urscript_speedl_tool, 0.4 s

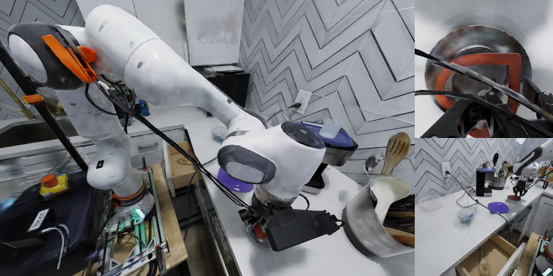R 147 465 187, -1 100 0, -97 -1 -24, 36. Camera 515, -1 57 82, 100 2 0

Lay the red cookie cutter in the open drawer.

speedl(in_tool([0.000, 0.002, 0.002, 0.00, 0.00, 0.00]), a=5)
rq_move(149)
